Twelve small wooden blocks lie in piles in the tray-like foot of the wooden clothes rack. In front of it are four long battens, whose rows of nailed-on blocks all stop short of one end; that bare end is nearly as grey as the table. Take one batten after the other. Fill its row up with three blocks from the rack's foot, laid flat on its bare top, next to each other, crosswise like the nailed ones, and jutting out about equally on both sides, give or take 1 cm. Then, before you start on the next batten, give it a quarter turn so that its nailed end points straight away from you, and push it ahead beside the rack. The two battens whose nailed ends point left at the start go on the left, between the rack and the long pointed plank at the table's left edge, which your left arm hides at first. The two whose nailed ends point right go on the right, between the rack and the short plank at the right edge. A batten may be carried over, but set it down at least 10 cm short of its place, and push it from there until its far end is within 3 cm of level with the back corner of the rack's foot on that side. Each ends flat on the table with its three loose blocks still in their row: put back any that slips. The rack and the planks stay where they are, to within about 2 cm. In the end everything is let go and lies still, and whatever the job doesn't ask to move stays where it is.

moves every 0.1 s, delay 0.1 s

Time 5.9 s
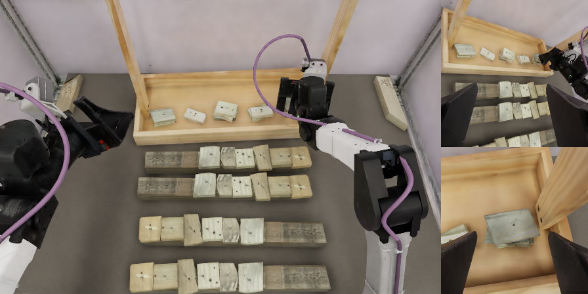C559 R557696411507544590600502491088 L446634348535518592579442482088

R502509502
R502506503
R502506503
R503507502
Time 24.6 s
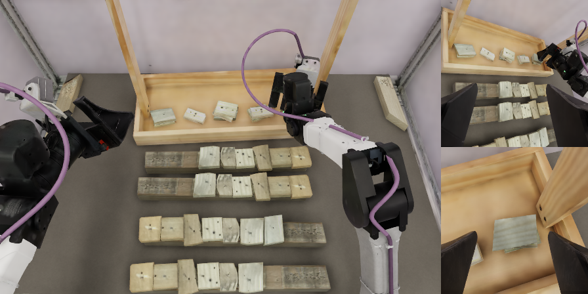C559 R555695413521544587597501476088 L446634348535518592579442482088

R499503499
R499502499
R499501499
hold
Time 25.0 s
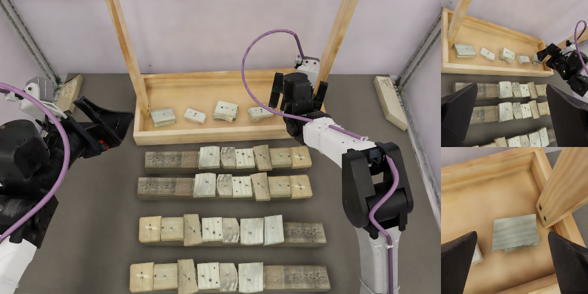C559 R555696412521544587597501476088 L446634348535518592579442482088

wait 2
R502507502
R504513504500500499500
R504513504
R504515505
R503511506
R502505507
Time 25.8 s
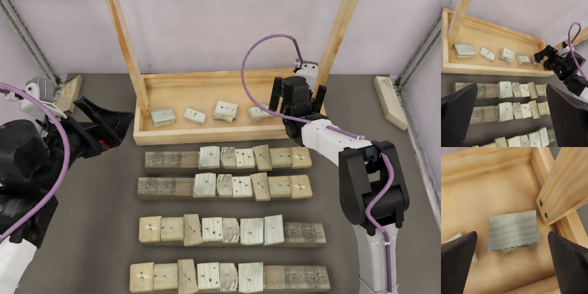C559 R556702413522546586597500475088 L446634348535518592579442482088

R501504507
R501503507
R501502507503500500500
R501501507
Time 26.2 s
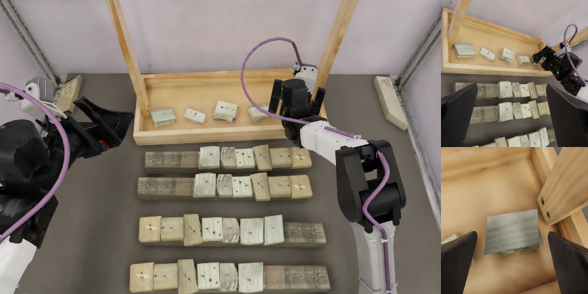C559 R556704413522546586597500475088 L446634348535518592579442482088

R501502507
R501503506
R502502506
R502500505
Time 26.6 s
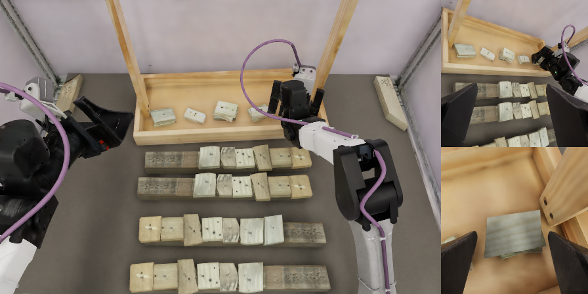C559 R556707414522546586597500475088 L446634348535518592579442482088

R502497504
R502495504
R502494504
R501495504
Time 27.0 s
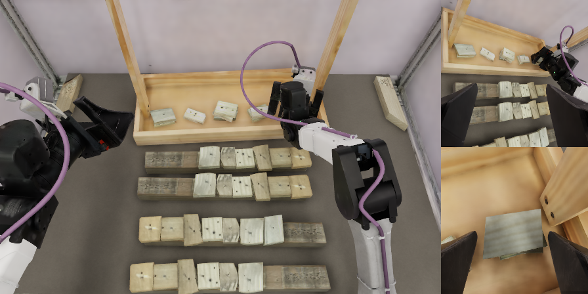C559 R556707414522546586597500475088 L446634348535518592579442482088

R501495504
R501497502
R500498501
hold
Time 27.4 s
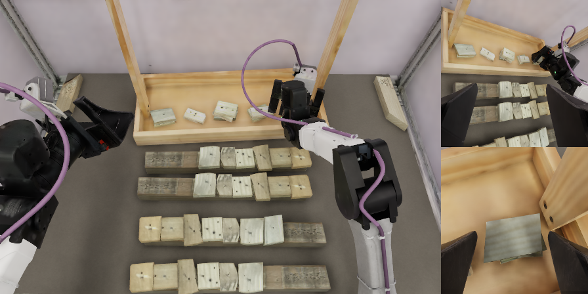C559 R556706416522544587597501475088 L446634348535518592579442482088

hold
hold
hold
R500501499499499500460
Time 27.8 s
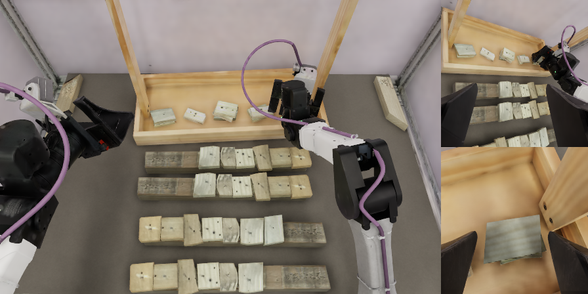C559 R556706416522543587597501475088 L446634348535518592579442482088

R500501499499500500460
R500501499499500500460
R500501499499500500460
R500501499499500500460
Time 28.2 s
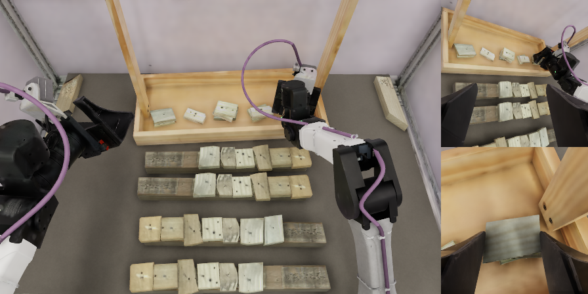C559 R556706416522543587597500475066 L446634348535518592579442482088

R500501499500500501460
R499484501503500501490
R499467503506500502490
R498460501505500502490
R498452498505500502490
R496434493506499502490
R495419489506499502490
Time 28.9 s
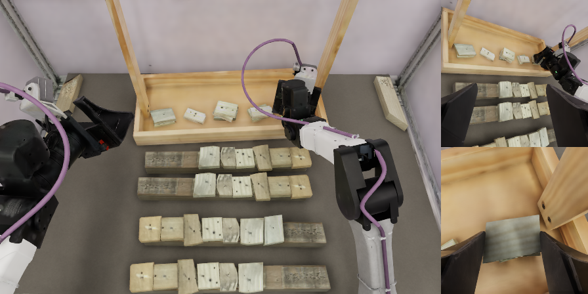C559 R557703415522544587597500475066 L446634348535518592579442482088

R495429491506499502490
R495439478505493502490
R492453466503487501490
R491470452500480499490
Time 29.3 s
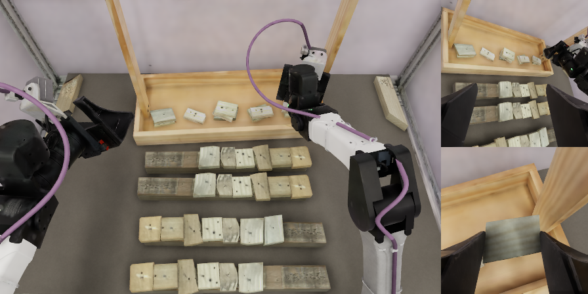C559 R557686410519541589598502478066 L446634348535518592579442482088

R490472450502477499490
R490473465505480500490
R489476468506479501490
R491480467507477501490
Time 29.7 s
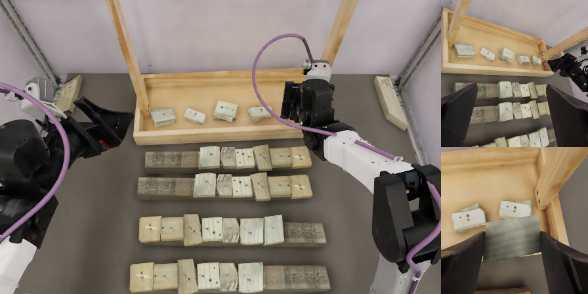C559 R554684397504544590600501495066 L446634348535518592579442482088

R492486469505480500490
R491483466506478500490
R488478466508476501490
R489481469507479501490
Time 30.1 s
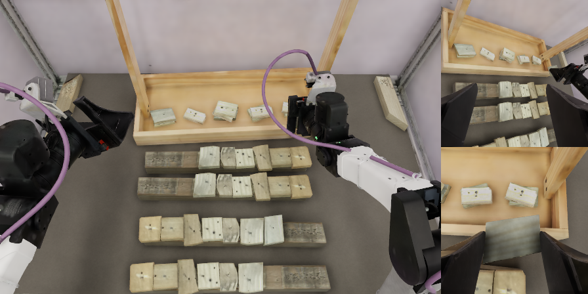C559 R553684385486545588599501515066 L446634348535518592579442482088

R490482466507478500490
R488483464507476500490
R489488467506479500490
R489489463505477500490
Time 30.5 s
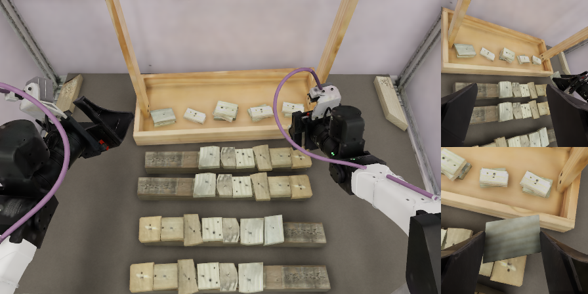C559 R552683375470544585594500533066 L446634348535518592579442482088

R489489461505476500490
R490492464504479500490
R489493459503477500490
R488495455503475499490
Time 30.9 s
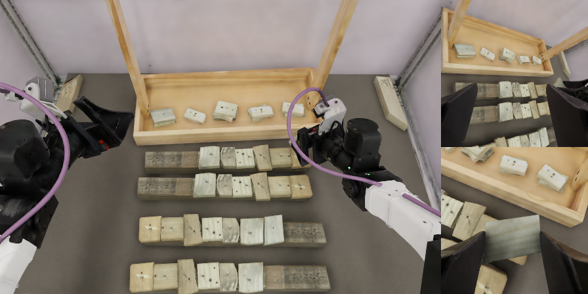C559 R551681366456541580587499549066 L446634348535518592579442482088

R489500459501478499490
R489502454500476499490
R488502451500474499490
R489505455499477499490
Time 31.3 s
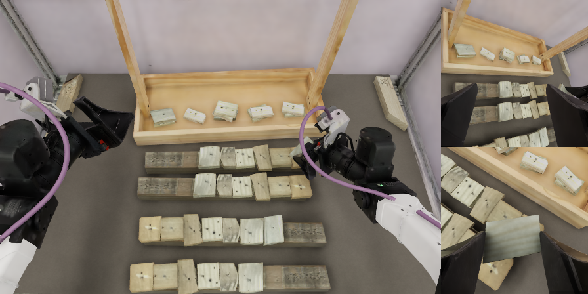C559 R550680357444541572578497562066 L446634348535518592579442482088

R489505451499476500490
R488506448499474500490
R489508453498478500490
R489512450496476500490
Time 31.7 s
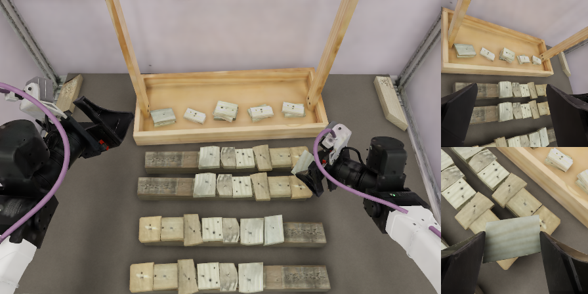C559 R549680346432541561565495576066 L446634348535518592579442482088

R488517447494474501490
R490518451493477501490
R490517446493476502490
R488513442494474502490
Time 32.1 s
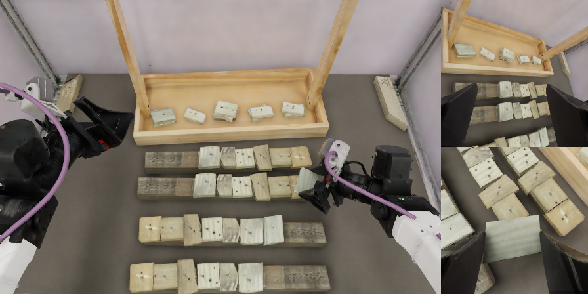C559 R548684334423545544548496588066 L446634348535518592579442482088

R489508451495478503490
R489507450497478504490
R489506450498477505490
R490514457499480505490
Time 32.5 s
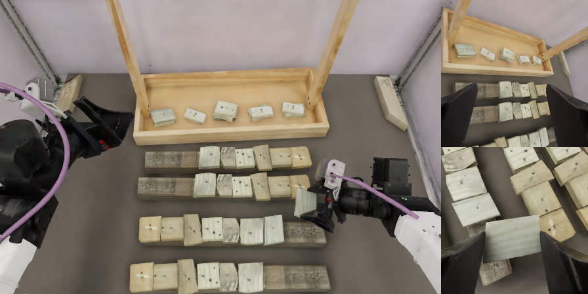C559 R547688323417548528531498595066 L446634348535518592579442482088

R491520464498484505490
R491519474497489506490
R490521478496493506490
R488517483496496506490
